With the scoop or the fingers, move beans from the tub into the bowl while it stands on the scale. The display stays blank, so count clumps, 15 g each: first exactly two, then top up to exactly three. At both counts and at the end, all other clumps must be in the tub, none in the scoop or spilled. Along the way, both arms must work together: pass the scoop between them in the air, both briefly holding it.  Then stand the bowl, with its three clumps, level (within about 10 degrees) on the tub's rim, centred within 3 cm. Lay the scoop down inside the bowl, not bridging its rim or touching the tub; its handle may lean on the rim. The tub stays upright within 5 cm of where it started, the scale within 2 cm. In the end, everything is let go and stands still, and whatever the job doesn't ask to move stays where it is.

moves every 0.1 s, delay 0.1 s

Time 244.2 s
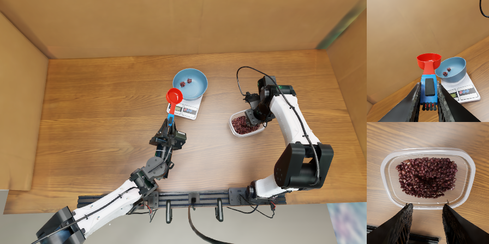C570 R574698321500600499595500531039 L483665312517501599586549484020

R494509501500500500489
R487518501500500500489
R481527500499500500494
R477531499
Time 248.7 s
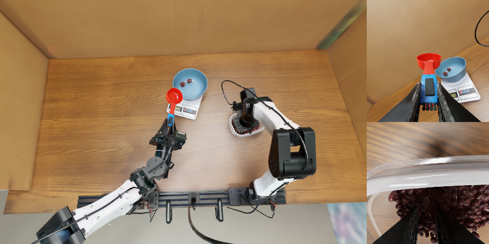C570 R566718319502600494595500531019 L483665312517501599586549485020

R498457515506500501490
R498449518508500501490
R498443520510500501490
R499438522512500501490
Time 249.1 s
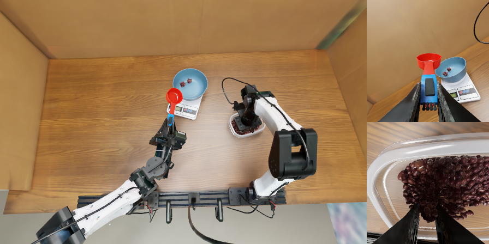C570 R566709318502599488595501531019 L483665312517501599586549485020

R499439521513500501490
R499441519513500501490
R499454516512500501490
R499466515511500501490
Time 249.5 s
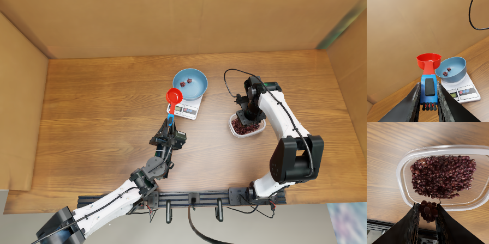C570 R566697320502600491595501531019 L483665312517501599586549485020

R499475513510500501490
R500477512509500501490
R499477512509500501490
R500477512510500501490
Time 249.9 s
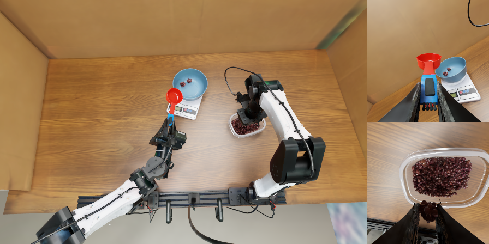C570 R566696320502600492595501531019 L483665312517501599586549485020

R500481510508500501490
R500487506505500501490
R501494503
hold
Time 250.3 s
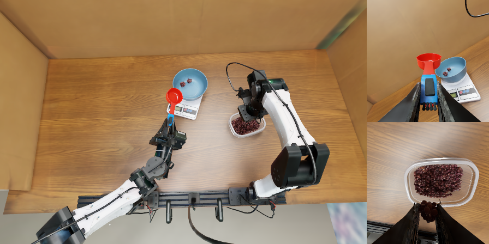C570 R565691323501600499595499531019 L483665312517501599586549485020

hold
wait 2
R489499509503499501490
R478498518505499503490
R469499524505499505490
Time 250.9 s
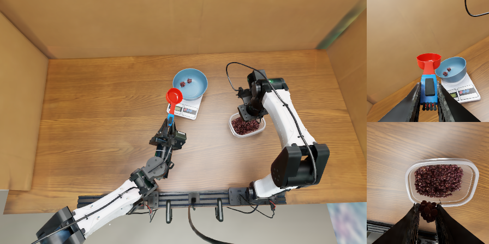C570 R563690324500600501594499533019 L483665312517501599586549485020

R464502527505500506490
R464507527503500506490
R464509526502501506490
R463508527503501506490
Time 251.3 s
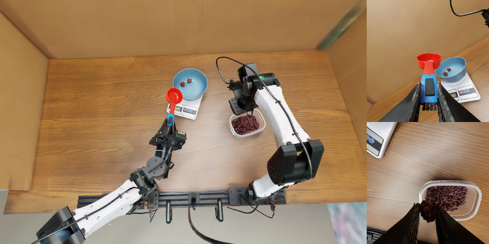C570 R552688333494599510593502536019 L483665312517501599586549485020

R463508527503501506490
R463509526503501506490
R464509527503501505490
R463510526502501505490
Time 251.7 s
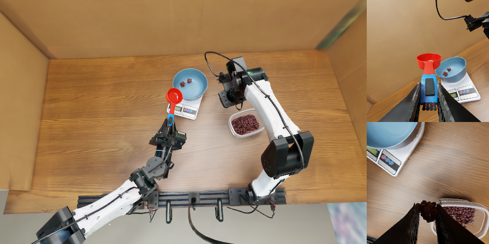C570 R541687342487598517592505538019 L483665312517501599586549485020

R463510527502501505490
R463510527502501506490
R463510527503500506490
R463511526503500506490
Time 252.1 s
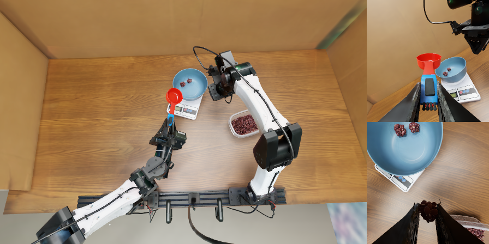C570 R530686351481595524591508540019 L483665312517501599586549485020

R463511526502500505490
R463512526502500505490
R462513527503500505490
R462513526503500505490
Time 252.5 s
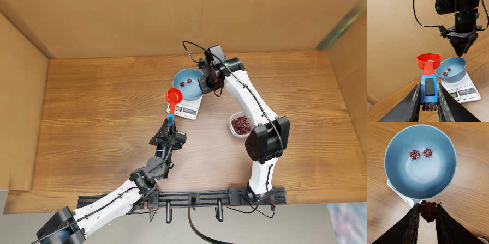C570 R519685360475592530590511543019 L483665312517501599586549485020

R462513526502500505490
R463515526502500506490
R463518526503500506490
R468531521499500505490
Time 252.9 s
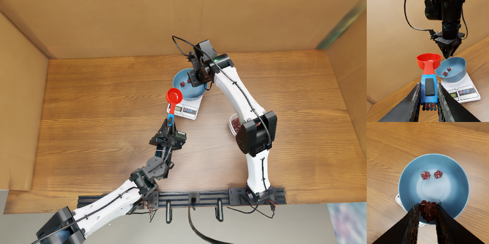C570 R507684369468587536588513545019 L483665312517501599586549485020

R472542516496500504490
R479550510494501503490
R485550505493501503490
R489545501493501502490
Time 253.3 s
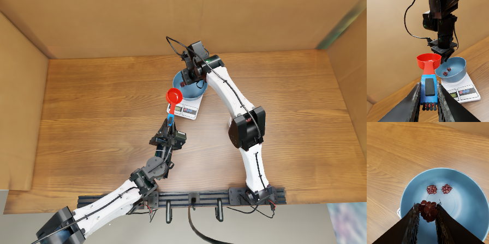C570 R501692374464586537587517546019 L483665312517501599586549485020

R492540497493501501490
R494544495492501500490
R495545494491501499490
R495545494491501499490
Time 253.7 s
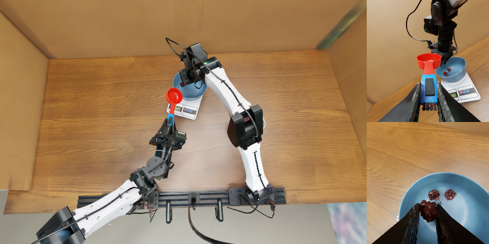C570 R499695375462585537587520546019 L483665312517501599586549485020

R495544494492500499490
R495541495492500499490
R496540494492500499490
R496540494492501499490
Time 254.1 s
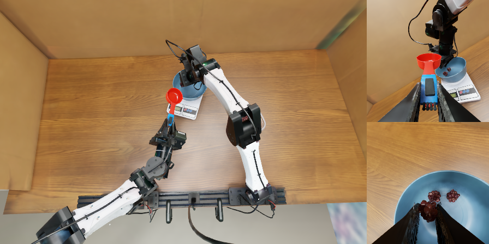C570 R499700375461586534586521546019 L483665312517501599586549485020

R496536495494501499490
R497532495494501499490
R498533493493501498490
R498532492493501498490
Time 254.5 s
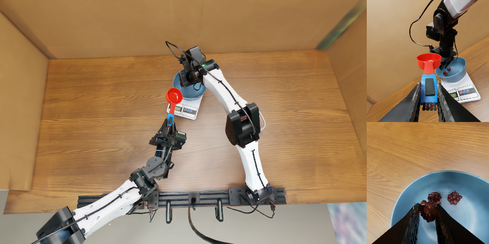C570 R498701376460585535586522546019 L483665312517501599586549485020

R498532492493501498490
R498531492493501498490
R498531492493501498490
R498528493494500498490
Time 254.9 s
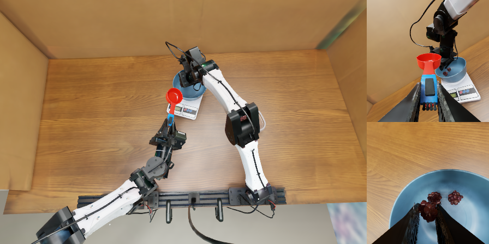C570 R498704375461586532587522544019 L483665312517501599586549485020

R499519495496500499490
R500507498
hold
R500496501
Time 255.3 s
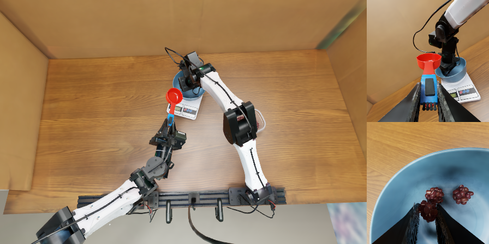C570 R498710373463588529587523543019 L483665312517501599586549485020

R500496501
R500496501
R500496501
R500497501
R500497501
R500497501
R500497501
R500497501
R500497501
R500497501
R500497501
R500497501
R500497501
R500497501
R500497501501500500521
R500497501501500500521
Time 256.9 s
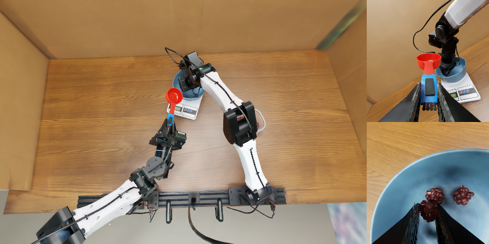C570 R498710373462588529587523544025 L483665312517501599586549485020

R500497501501500500514
R500497501
R500497501
R500497501
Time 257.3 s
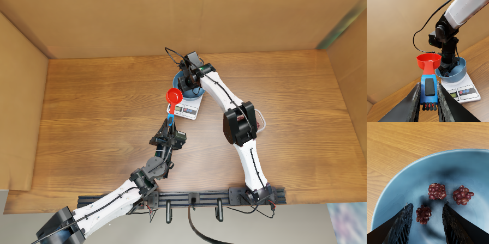C570 R498710374462588529587523544039 L483665312517501599586549485020

R507486499500502500500
R513474497500504499500
R519462495500506499500
R521451497502507500500
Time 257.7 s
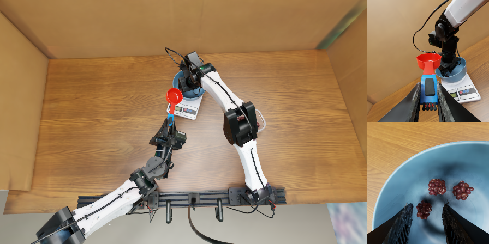C570 R499707371464589526588523542039 L483665312517501599586549485020

R529451500503510500500
R535456501502512499500
R542470499500516498500
R547484497498519497500
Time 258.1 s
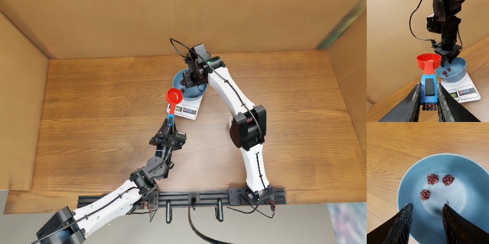C570 R506692370465588531590524535039 L483665312517501599586549485020

R537496497498516496500
R535501498498515496500
R533504498498514496500
R535503497498514497500
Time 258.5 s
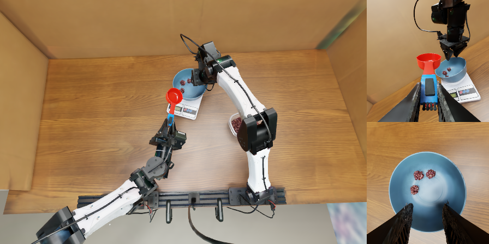C570 R515691368471590533595522523039 L483665312517501599586549485020

R529500500499512497500
R526498499499511497500
R522499498499509497500
R522501497499509497500
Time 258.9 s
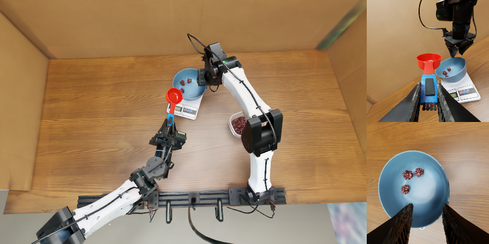C570 R521690367475590535597522514039 L483665312517501599586549485020

R522501498499508497500
R521501499499508497500
R520501499499508497500
R520501499499508497500
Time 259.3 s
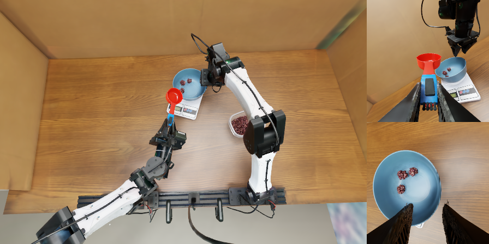C570 R525690367477591536597521509039 L483665312517501599586549485020

R519501498499507497500
R516500498500506498500
R513500498500504498500
R511500499500504498500
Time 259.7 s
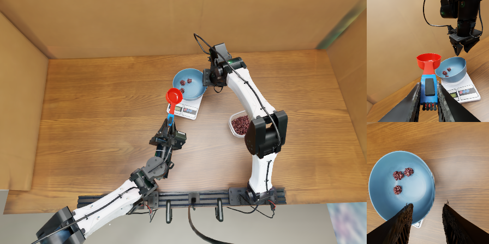C570 R527690366479591536598521506039 L483665312517501599586549485020

R511500500500503498500
R511501500500503498500
R511501500500503498500
R509500500500503498500
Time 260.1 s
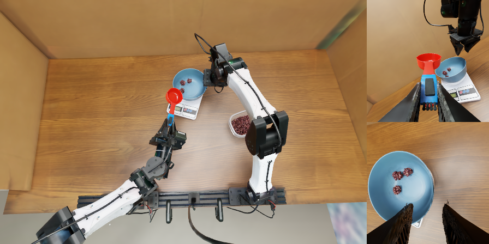C570 R528691366479591536598520505039 L483665312517501599586549485020

R505500500
R502500500
hold
hold
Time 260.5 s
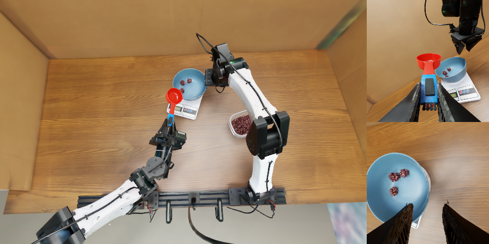C570 R529690367481591537598519503039 L483665312517501599586549485020

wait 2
R498512505
R496522509
R497524509
R497532507496500499500
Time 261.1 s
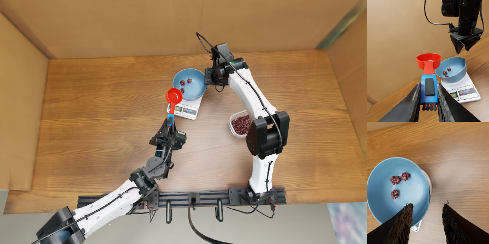C570 R529690369480589540598520504039 L483665312517501599586549485020

R496537507495500499500
R496541507495500498500
R497535505495500499500
R497531503495499499500
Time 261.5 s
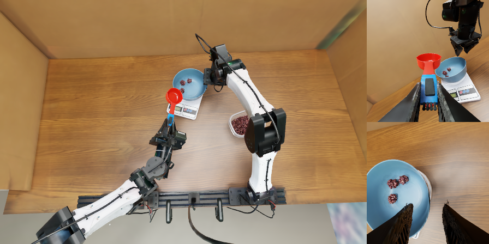C570 R528695371481590540598520503039 L483665312517501599586549485020

R496530503496499499500
R496531504496499499500
R496532503495499499500
R496533502495499498500
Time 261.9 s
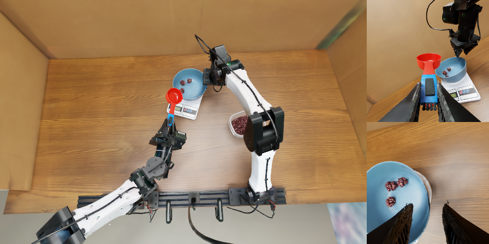C570 R528697372481589540598520503039 L483665312517501599586549485020

R496532503495499499500
R496528502496499499500
R496525501496499499500
R496522501496499499500
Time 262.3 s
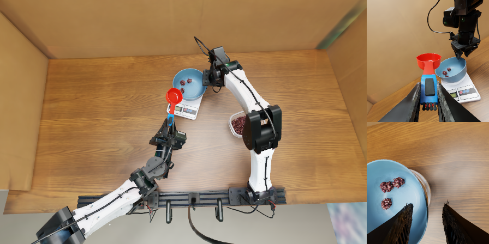C570 R528699373481590540598520503039 L483665312517501599586549485020

R496522500496499499500
R496522500496499499500
R496521500496499499500
R497518501
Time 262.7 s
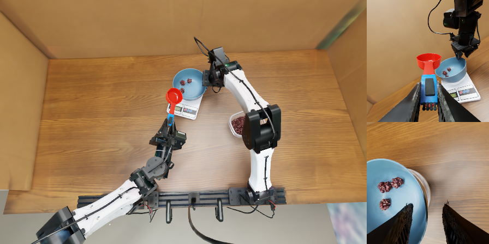C570 R528703373482591537598519502039 L483665312517501599586549485020

R498508502
R498498503
R498494503
R498494503
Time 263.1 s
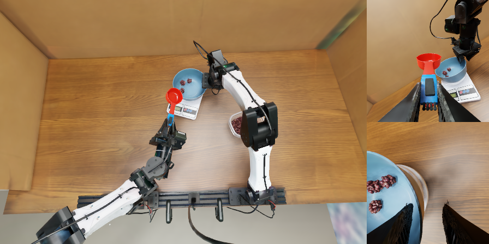C570 R528706373482592535598518502039 L483665312517501599586549485020

R499496502
R499497501
hold
hold
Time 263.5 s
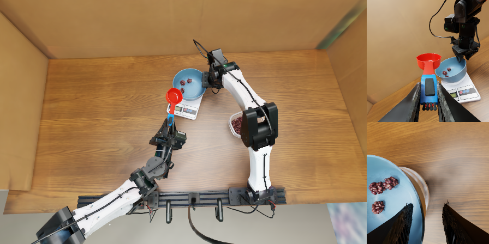C570 R527705373482591536598519502039 L483665312517501599586549485020

R499499499500500500460
R499499499500500500460
R499499500500500500485
R500500500
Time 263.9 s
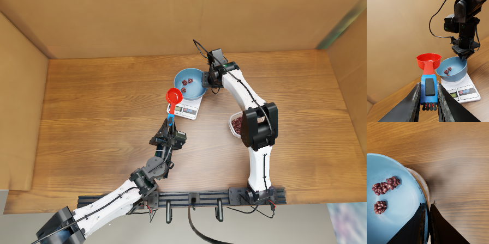C570 R527705373482591536598519502004 L483665312517501599586549485020

hold
hold
hold
hold
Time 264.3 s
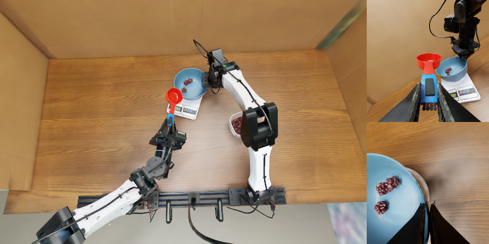C570 R527705373482591536598519502004 L483665312517501599586549485020

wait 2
R500486499
R501473499
R508464496502502501496
R514461494504504501496
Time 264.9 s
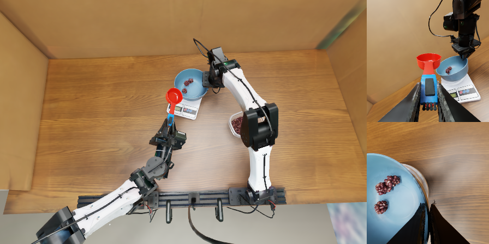C570 R528701372483593534598518502004 L483665312517501599586549485020

R525465483503507501496
R533462478505509502496
R540464475505511502496
R540470475504512501496
